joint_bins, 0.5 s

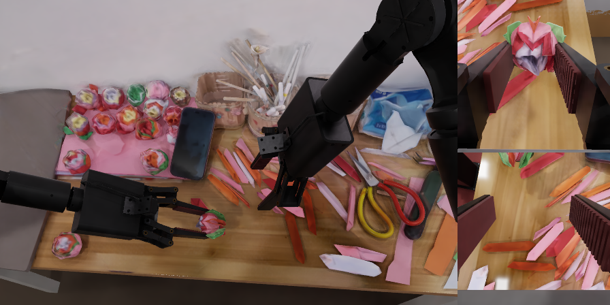R joints -53 55 97 -88 74 116 -63, 493 -232 158, -9 38 -92, 98 20 -1, 66. L joints 38 90 -52 -75 -58 52 27, 448 -124 76, 6 -78 -62, -100 -3 -5, 35. Camera 242 -244 761, 46 11 -88, 7 -99 -8

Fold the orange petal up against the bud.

128 128 128 128 128 128 128 204 92 128 141 157 97 157 195 101
